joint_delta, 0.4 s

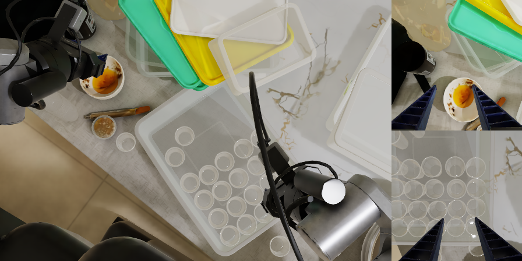R joints -56 -65 56 -124 -71 73 -85, 318 -134 101, 12 28 -95, 92 -40 0, 54. L joints -20 101 -42 -135 33 47 9, 362 348 125, 59 3 -81, 7 -100 0, 64. Camera 200 -5 965, 14 8 -99, 51 -86 0

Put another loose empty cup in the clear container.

R620337448544388375232501 L500500500500500500500499
